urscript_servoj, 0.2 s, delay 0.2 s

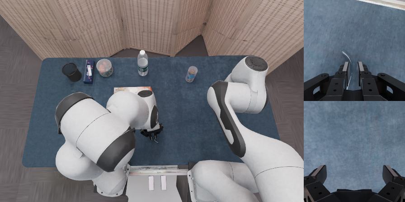R joints 0 -41 0 -155 0 112 46, 319 -247 290, -4 -1 -100, -100 1 4, 85. L joints -39 2 2 -165 -42 143 116, 178 48 36, -43 -17 -89, -35 94 0, 14. Camera -8 54 1109, 35 2 -94, 9 -100 1
servoj([0.0035, -0.7099, 0.0085, -2.7004, 0.0024, 1.9519, 0.8023]) # right
rq_move(0) # right
servoj([-0.6888, 0.0331, 0.0432, -2.8740, -0.7282, 2.5021, 2.0250]) # left
rq_move(214) # left

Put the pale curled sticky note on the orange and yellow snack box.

servoj([-0.6881, 0.0602, 0.0390, -2.8565, -0.7360, 2.5064, 2.0373]) # left
rq_move(255) # left
